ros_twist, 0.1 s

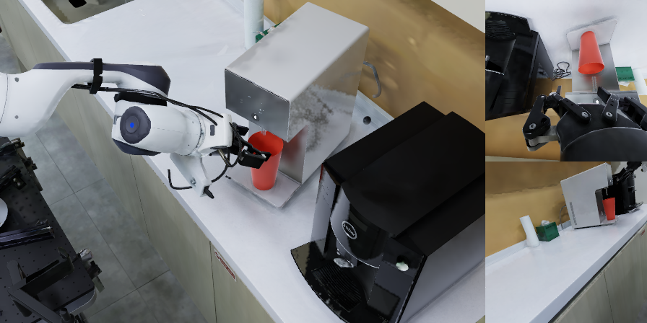R 589 -448 255, 79 -4 -61, 4 100 -1, 84. Camera 79 -1126 1193, 37 53 -76, 82 -57 0

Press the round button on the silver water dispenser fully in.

twist: {linear: {x: 0.000, y: 0.000, z: 0.000}, angular: {x: 0.00, y: 0.00, z: 0.00}}
gripper: {position: 0.084}
